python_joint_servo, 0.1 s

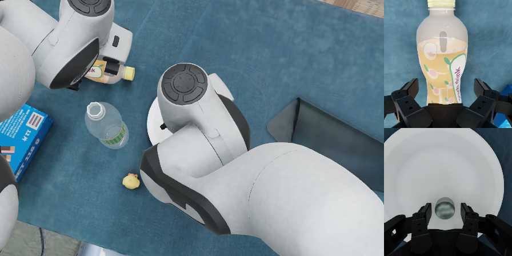R joints 9 33 24 -122 -26 150 45, 461 73 26, 0 0 -100, -61 -80 0, 46. L joints -3 25 9 -128 23 149 23, 527 344 45, -5 27 -96, -99 -12 2, 85. Camera 262 -6 992, 21 7 -97, 32 -95 0
right.servo_j([0.163, 0.569, 0.420, -2.136, -0.456, 2.616, 0.789])
right.gripper.move(0.046)
left.servo_j([-0.045, 0.440, 0.160, -2.228, 0.409, 2.599, 0.405])
left.gripper.move(0.085)

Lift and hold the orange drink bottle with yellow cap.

right.servo_j([0.131, 0.476, 0.465, -2.158, -0.374, 2.553, 0.832])
left.servo_j([-0.035, 0.468, 0.164, -2.227, 0.411, 2.653, 0.404])
